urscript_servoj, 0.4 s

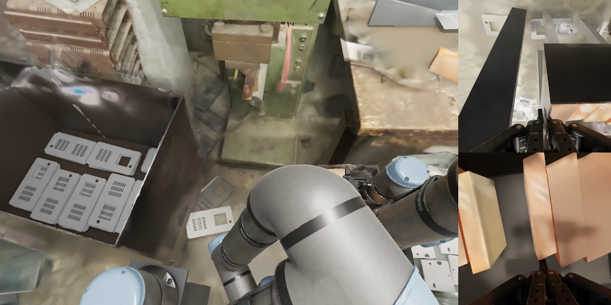R joints -63 -123 -146 0 92 -63, 365 -249 -121, 1 5 -100, 100 0 1, 0. L joints -144 -146 -144 57 73 -160, 95 -191 -98, 11 -64 -76, 99 17 0, 6. Camera 60 57 762, 45 14 -88, 18 -98 -7
servoj([-1.0913, -2.1430, -2.5447, 0.0022, 1.6113, -1.0992]) # right
rq_move(255) # right
servoj([-2.5162, -2.5422, -2.5113, 0.9939, 1.2781, -2.7921]) # left
rq_move(239) # left

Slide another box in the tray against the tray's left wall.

servoj([-1.1232, -1.9614, -2.5411, -0.1860, 1.6122, -1.1227]) # right
rq_move(255) # left
